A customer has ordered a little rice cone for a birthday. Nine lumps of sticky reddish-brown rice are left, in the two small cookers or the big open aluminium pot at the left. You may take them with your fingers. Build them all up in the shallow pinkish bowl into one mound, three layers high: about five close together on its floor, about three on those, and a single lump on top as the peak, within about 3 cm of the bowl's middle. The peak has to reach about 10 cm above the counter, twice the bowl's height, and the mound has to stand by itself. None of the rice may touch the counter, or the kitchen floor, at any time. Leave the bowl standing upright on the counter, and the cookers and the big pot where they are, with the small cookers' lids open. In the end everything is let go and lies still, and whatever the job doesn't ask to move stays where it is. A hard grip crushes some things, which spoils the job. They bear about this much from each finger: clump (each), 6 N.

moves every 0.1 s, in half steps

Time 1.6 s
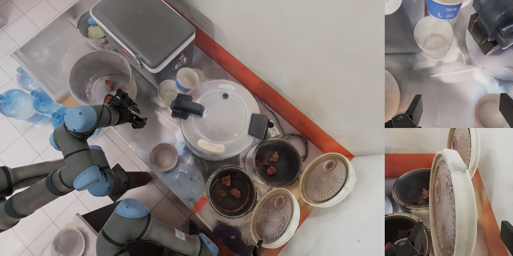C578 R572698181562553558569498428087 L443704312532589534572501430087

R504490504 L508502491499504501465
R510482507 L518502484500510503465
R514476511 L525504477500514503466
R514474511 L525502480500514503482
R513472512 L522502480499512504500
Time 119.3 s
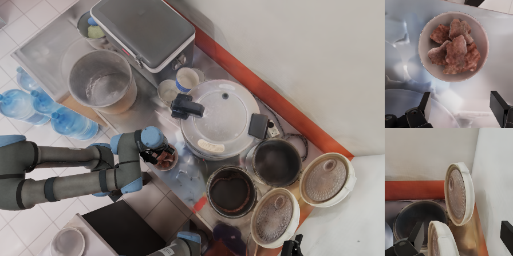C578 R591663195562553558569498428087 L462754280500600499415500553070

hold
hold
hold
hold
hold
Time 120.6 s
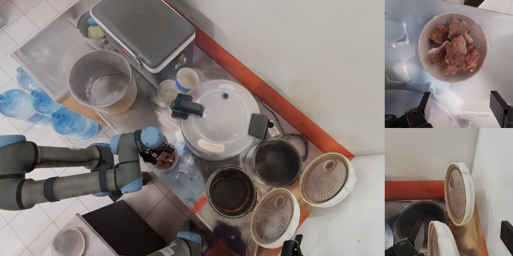C578 R591663195562553558569498428087 L462754280499600499415500553070

done
